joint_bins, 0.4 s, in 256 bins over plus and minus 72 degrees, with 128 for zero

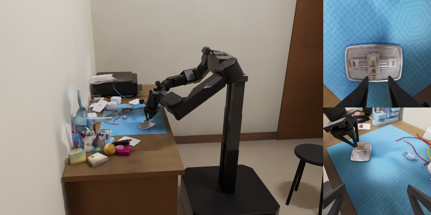R joints -9 56 23 -100 -51 30 21, 402 -244 120, 55 70 -46, 79 -62 1, 98. L joints 59 -13 -84 87 62 34 -69, 458 -35 62, 23 -19 -95, -63 -77 1, 31. Camera 561 1784 803, -10 -93 -34, -99 10 0

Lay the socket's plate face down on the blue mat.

128 128 128 128 128 128 128 254 133 116 128 159 126 145 113 82
